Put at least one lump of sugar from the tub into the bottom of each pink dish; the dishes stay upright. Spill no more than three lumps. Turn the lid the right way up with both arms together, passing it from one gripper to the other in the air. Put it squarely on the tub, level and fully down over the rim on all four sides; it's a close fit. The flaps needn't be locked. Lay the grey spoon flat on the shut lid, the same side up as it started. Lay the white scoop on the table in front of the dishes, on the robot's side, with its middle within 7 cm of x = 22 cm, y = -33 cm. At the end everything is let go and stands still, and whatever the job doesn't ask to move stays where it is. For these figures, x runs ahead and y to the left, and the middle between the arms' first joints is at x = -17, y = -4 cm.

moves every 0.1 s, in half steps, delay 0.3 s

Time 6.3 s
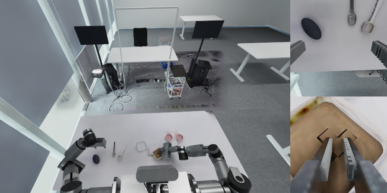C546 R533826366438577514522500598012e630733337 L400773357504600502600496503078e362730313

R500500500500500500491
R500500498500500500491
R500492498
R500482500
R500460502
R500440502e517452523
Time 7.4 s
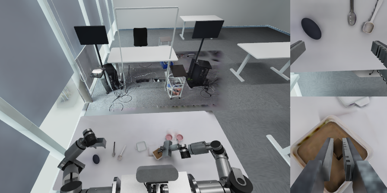C546 R533813366438577514522500598010e633724340 L400773357504600502600496503078e362730313

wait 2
R528508536498512498491e510502497
R606532616496546492491e537506486
R707554685493584486491e561510473
R780556695493600484491e574512466
R675530603496558492491e545506478
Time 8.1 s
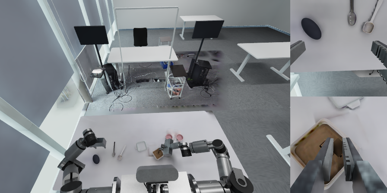C546 R539812373441578519531501595010e636721340 L400773357504600502600496503078e362730313

R659520568498548492491e535504480
R657516564498548494491e533504480
R589508531500524496491e519502489
R514502503
hold
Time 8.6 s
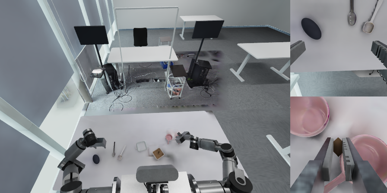C546 R592821408471584545583498556010e649723335 L400773357504600502600496503078e362730313

hold
hold
R498520498498504500491e488510501
R492554494494514502491e466532502
R490560491492516502491e462538500
R492530494496506500491e480520499
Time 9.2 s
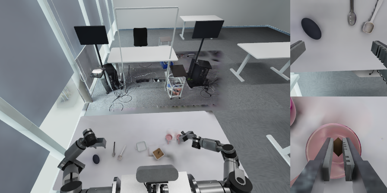C546 R598823411475585547586498550010e650724333 L400773357504600502600496503078e362730313

R496506496
hold
hold
hold
hold
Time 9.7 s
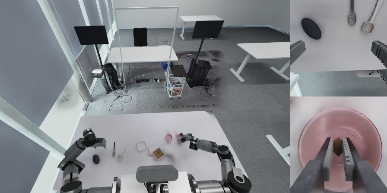C546 R597831410478586546590500544010e645729333 L400773357504600502600496503078e362730313

R500500500500500500514
hold
R500500500500500500494
R500500500500500500488
hold
hold
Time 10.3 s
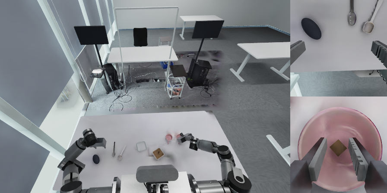C546 R597831410478586546590500544020e645729333 L400773357504600502600496503078e362730313

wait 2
R500452500
R500402502
R506430508
R504482502e510502493
Re502512492
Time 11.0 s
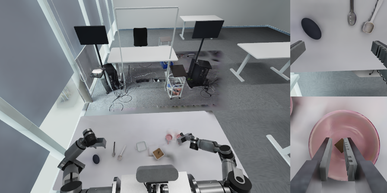C546 R597825409477586545590500544013e648727333 L400773357504600502600496503078e362730313

hold
hold
hold
hold
hold
